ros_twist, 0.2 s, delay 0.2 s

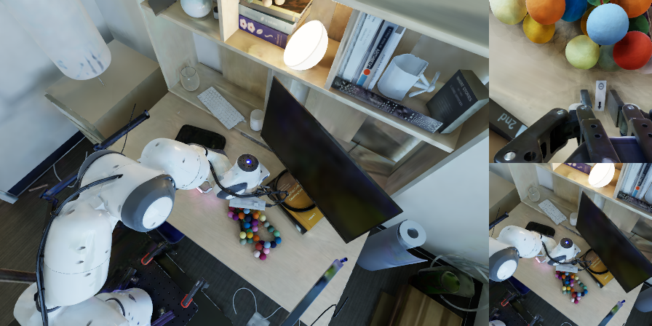R 583 -19 -7, 0 0 -100, -54 84 0, 23. Camera 282 -257 1076, 35 29 -89, 64 -76 0

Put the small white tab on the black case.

twist: {linear: {x: -0.003, y: 0.005, z: 0.056}, angular: {x: -0.02, y: 0.00, z: 0.01}}
gripper: {position: 0.000}
